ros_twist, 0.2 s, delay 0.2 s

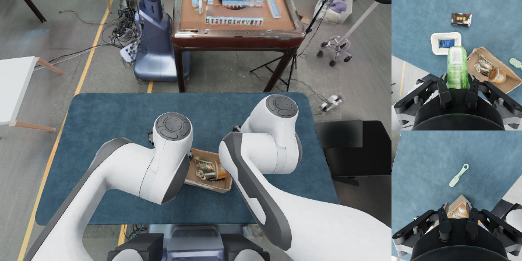R 448 -201 238, 2 3 -100, -86 -51 -3, 47. L 367 58 262, -5 12 -99, 39 -91 -13, 55. Camera 241 -22 890, 40 0 -92, 1 -100 1

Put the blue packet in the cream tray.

right_twist: {linear: {x: 0.007, y: -0.103, z: 0.004}, angular: {x: 0.00, y: 0.00, z: 0.00}}
right_gripper: {position: 0.048}
left_twist: {linear: {x: 0.015, y: -0.110, z: -0.001}, angular: {x: 0.01, y: 0.01, z: 0.18}}
left_gripper: {position: 0.015}
